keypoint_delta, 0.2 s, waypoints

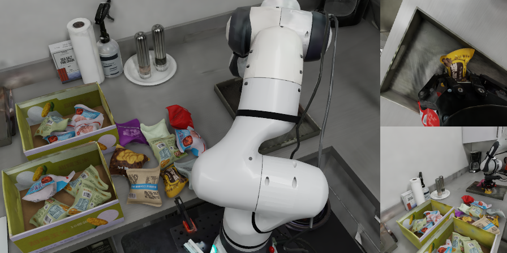R 244 1078 966, -12 99 -11, -81 -3 59, 49. Camera 1103, -1 76 65, 100 1 0

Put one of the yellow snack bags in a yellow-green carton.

R500500500505500497495500504
